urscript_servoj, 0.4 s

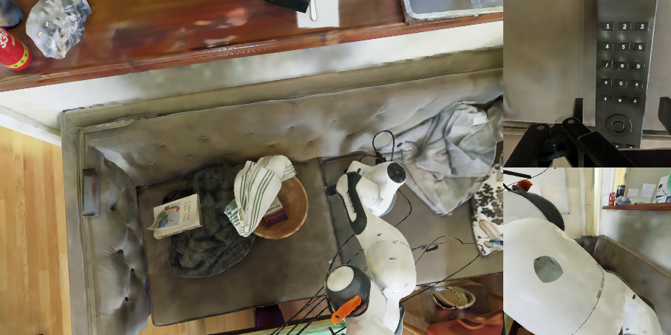R joints -54 100 22 -47 -25 135 -130, 499 -410 -266, -2 16 -99, -100 -8 1, 69. Camera 450 3 1028, 15 -3 -99, -16 -99 0
servoj([-0.9397, 1.7425, 0.3875, -0.8152, -0.4369, 2.3628, -2.2669])
rq_move(53)

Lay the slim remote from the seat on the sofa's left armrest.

servoj([-0.9292, 1.7524, 0.3667, -0.8010, -0.4117, 2.3802, -2.2772])
rq_move(52)
